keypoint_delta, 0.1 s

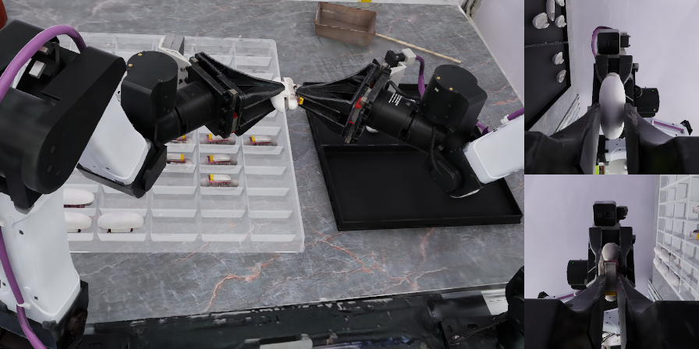R 146 533 586, -89 2 46, 1 100 -2, 12. L 96 533 580, 75 2 66, 1 -100 2, 22. Camera 713, 12 77 63, 99 -16 0

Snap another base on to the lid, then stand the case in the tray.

R493500493496512490496487491 L506500496506521492507476494
